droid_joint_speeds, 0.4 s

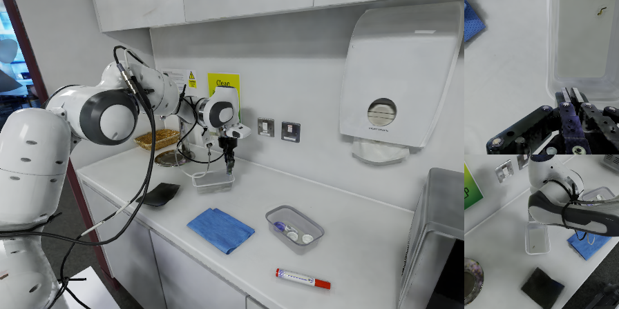R joints 0 28 8 -88 -3 115 44, 681 82 85, -1 0 -100, 58 81 -1, 8. Camera 58 -550 574, 65 64 -42, 69 -73 -4

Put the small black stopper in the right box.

[-0.16, -0.12, -0.02, -0.17, 0.02, 0.06, -0.19, 1.00]
